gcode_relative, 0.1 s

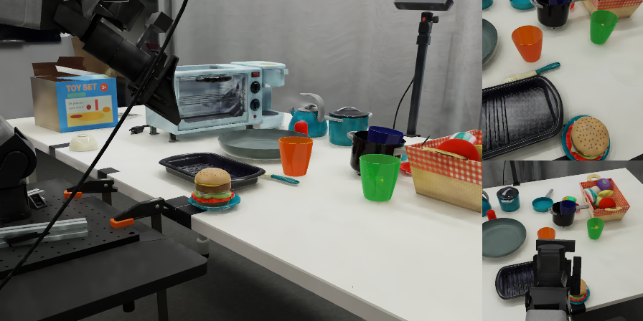R 272 -90 166, 76 -29 -59, -35 -94 1, 73. Camera -220 -892 328, 62 74 -26, 77 -64 0

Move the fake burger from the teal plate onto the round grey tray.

G91 G1 X-3.0 Y-3.9 Z-3.2 A0.1 B-0.2 C-0.8 S72.9
